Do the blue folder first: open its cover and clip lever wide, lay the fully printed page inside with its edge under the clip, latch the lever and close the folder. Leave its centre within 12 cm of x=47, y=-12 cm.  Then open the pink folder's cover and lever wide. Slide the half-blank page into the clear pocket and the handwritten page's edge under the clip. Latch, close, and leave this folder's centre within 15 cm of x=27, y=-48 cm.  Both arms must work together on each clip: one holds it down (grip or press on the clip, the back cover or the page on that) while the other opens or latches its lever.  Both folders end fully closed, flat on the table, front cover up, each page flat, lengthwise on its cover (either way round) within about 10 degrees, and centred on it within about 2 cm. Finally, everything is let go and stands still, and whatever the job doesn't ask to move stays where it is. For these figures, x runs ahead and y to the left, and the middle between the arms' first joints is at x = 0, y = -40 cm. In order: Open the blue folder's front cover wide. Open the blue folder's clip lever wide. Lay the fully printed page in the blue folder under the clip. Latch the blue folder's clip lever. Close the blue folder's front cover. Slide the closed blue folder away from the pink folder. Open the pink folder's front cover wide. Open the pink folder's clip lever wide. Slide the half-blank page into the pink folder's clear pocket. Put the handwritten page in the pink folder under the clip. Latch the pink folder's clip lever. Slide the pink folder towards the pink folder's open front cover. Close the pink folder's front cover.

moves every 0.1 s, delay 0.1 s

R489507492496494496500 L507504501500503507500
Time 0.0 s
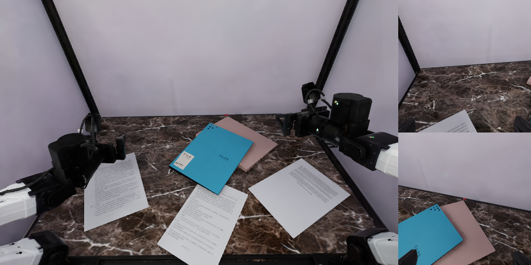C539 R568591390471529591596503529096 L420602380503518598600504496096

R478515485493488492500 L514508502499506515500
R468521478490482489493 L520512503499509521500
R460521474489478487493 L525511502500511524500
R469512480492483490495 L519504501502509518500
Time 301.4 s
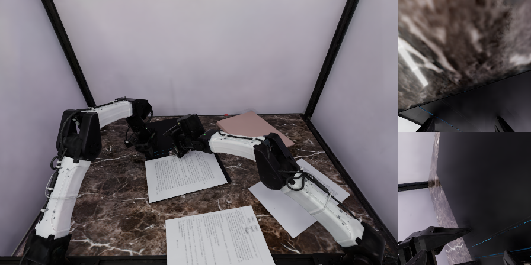C539 R459647420434553553541585467077 L442658415527596497517498598059

R502486499 L496529484491500505500
R502487500 L496530484491500505500
R501488501 L496530484491500505500
R502490504 L496530484491500505500
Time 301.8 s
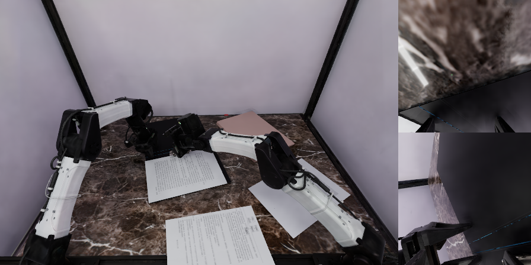C539 R458646418431553550541585467077 L442658415527596497517498598059

R509497512503505499500 L496530484491500505500
R514502518502507498500 L496530484491500505500
R514504518502507498500 L496530484491500505500
R513504516502506498500 L496530484491500505500
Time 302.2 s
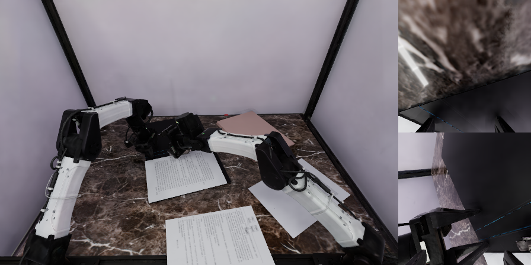C539 R455643415429551548540586468077 L442658415527596497517498598059

R511504514502505498500 L496530484491500505500
R508503510501504499500 L496530484491500505500
R503503504 L496530484491500505500
R499503499 L496530484491500505500
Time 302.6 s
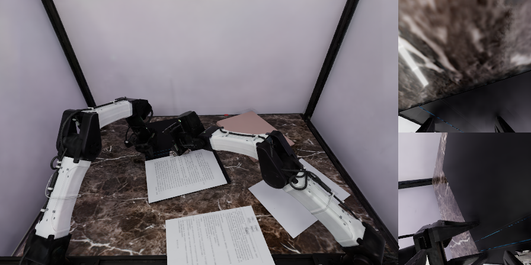C539 R459643420432551552540586467077 L442658415527596497517498598059

R496503496 L496530484491500505500
R497503497 L496529484491500505500
R497503497 L496529484491500505500
R498503498 L496530484491500505500
R498503499 L496530484491500505500
R498503498 L496530484491500505500
R498503498 L496530484491500505500
R499503499 L496530484491500505500
R499503498 L496530484491500505500
R499503498 L496530484491500505500
R499492498500498499500 L497516490494500503500
R499481498 L499503496497500502500
R501478498505492495500 L499490498499499501500
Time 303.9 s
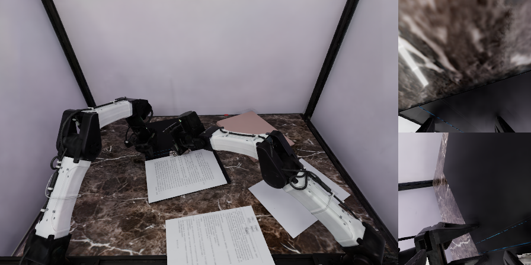C539 R459643420433551553540586467077 L442658415527596497517498598059

R503474499510487492500 L500477500500499500500
R505476499514482488500 L497468503504501498500
R506477499516479487500 L495460506508502495500
R508474501519478487495 L490459510514504491500
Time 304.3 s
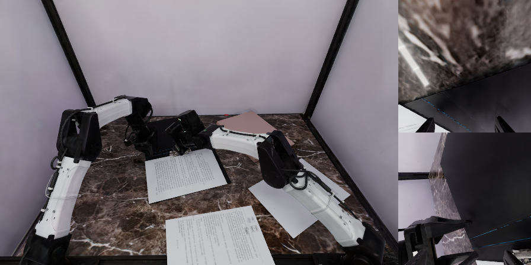C539 R459643418431554549549584476077 L442656415526596497518499598059

R510474503520477488495 L488454514520506487500
R511477503520477488494 L485449522527508484506
R511475501521476489500 L486449530531509483506
R510473500521475490500 L488453533534511484505
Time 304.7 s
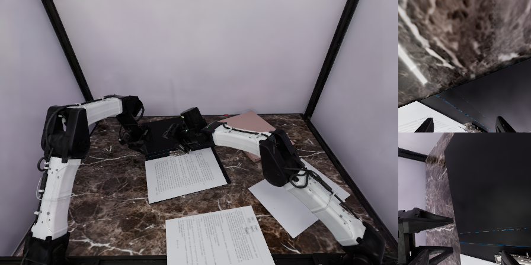C539 R461643418429556542562579499071 L436651415534594504520489597062

R509471500522475491500 L491457533534512485500
R510473499522475491495 L491460532535513486500
R510474499522475492495 L491459533536513488500
R510475499522475493494 L490459533538514489500
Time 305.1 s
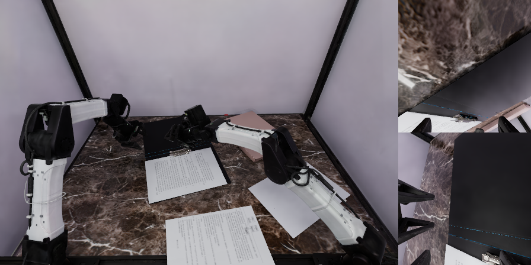C539 R463643418426557536567570525068 L431647421546586521524466591065

R510475499523475493500 L489458534539513491500
R511476498523474494495 L490460533540514492505
R511477498523474494500 L490462532541513493505
R511478498523474495500 L491465531542514495500
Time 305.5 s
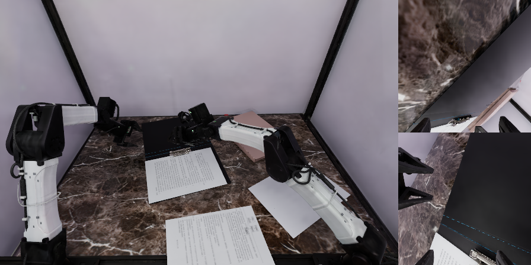C539 R465643418424557530564558551061 L425646426554576536527443578068

R512479497523475496500 L490467530542513496500
R511479497523475497495 L491468530543513498500
R511480497523474498495 L491471530543513499500
R511482497523474498494 L496472524535511500500
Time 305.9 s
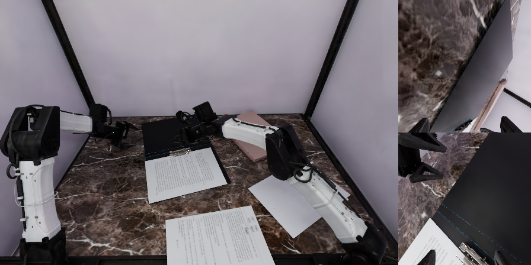C539 R468643418421556524553544573057 L421647431560562550531424558069

R511484496523474499500 L500474519526509500500
R511486496523475500500 L503478513518506500500
R510488496523475500500 L503481508513505500500
R510491496523475501500 L502484506510504499500
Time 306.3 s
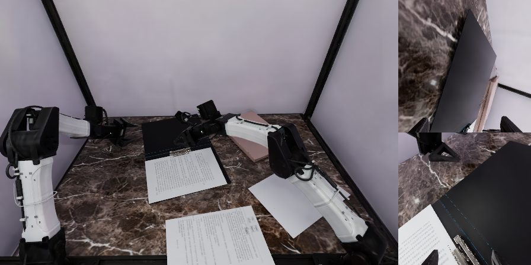C539 R470642418418554518536526589053 L419644436563552558533415541069

R511494495523475501500 L502486505508504499500
R511497495523475502500 L501488504507503499500
R511500495522475502500 L501491503505502500500
R511504494522476502500 L501494502503501500500
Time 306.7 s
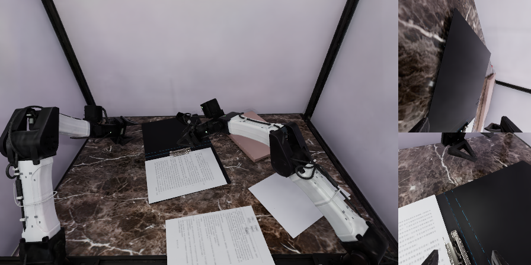C539 R472641417414550512517505598053 L420642437565548559534412535069

R510508494521476502500 L500497501
R508509495515482502500
R508513495514482502500
R508517495514482502500
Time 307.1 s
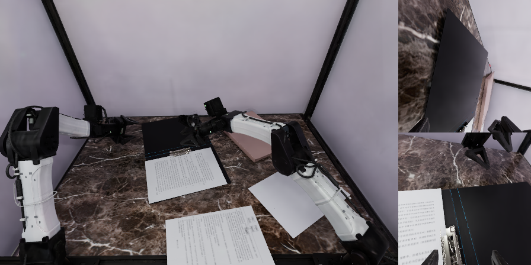C539 R474639417412547507499484599053 L421641437566547559534412532069

R507518495511484502500
R507517495506488501500
R506514495501492500500
R505510496499495500500
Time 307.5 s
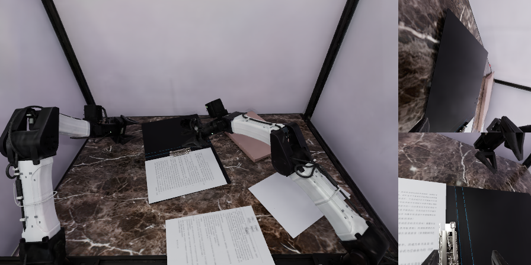C539 R474641417411545502489472595053 L421641437566547559534412532069

R504509497498496500500
R505510497497497500500
R504510498497497500500
R504509498497499499500
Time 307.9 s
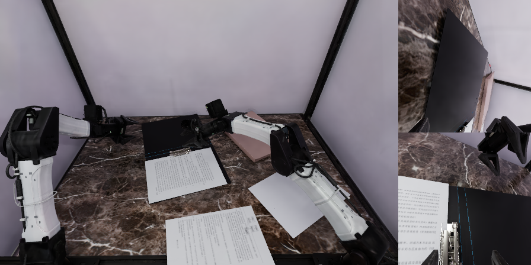C539 R475642416410544500486471595053 L421641437566547559534412532069

R503506499
R501501498
R499499498
hold
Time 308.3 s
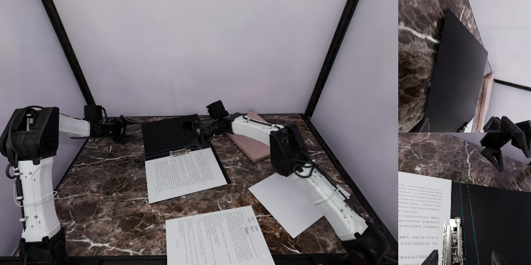C539 R476644416411545499485473595053 L421641437566547559534412533069

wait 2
R502510500498500500494
R504518501497500499494
R505523502496500499500
R504522502496500500500
R505524503497500500500
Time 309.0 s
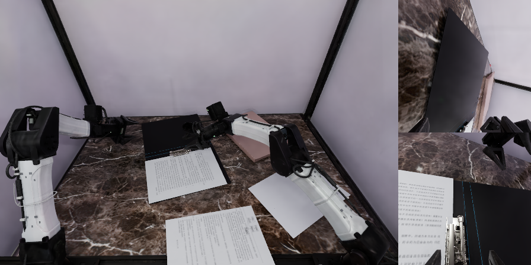C539 R476646415411545497484475595048 L421641437566547559534412533070

R504521504498501500500
R503518504
R502518503499501500500
R502520503
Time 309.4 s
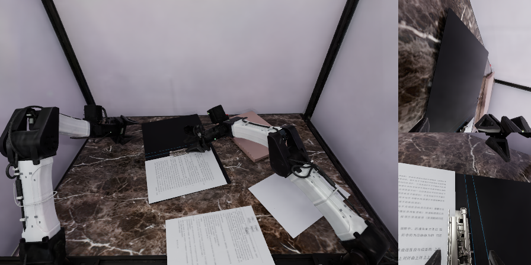C539 R477650416411546496484477596048 L421641437566547559534412533070

R502520502
R502520502
R502520502
R502516503
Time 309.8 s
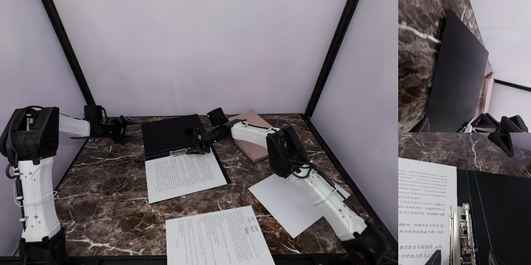C539 R477653415411546496484477596048 L421641437565547559534412533070

R502513503
R502511503
R502509503
R502509503
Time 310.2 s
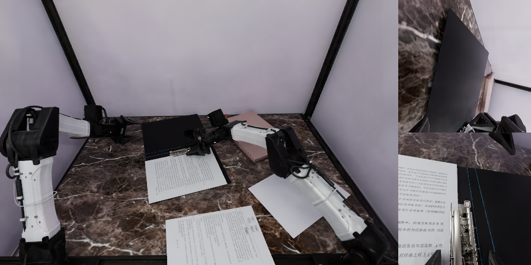C539 R477655415411546496484477596048 L421641437565547559534412533070

R502509503
R501507502
R501506501
R501506501
